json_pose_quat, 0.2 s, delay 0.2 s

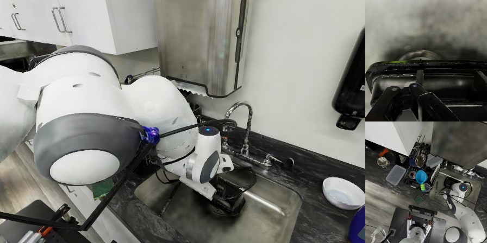R 567 -274 70, 8 -1 -100, 17 99 0, 70. Camera 75 -471 742, 73 46 -51, 52 -85 -4
{"arm": {"position": [0.567, -0.274, 0.070], "rotation": [0.039, 0.086, 0.996, -0.004], "gripper": 0.070}}

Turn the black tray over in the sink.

{"arm": {"position": [0.630, -0.281, 0.114], "rotation": [0.159, 0.072, 0.985, -0.011]}}
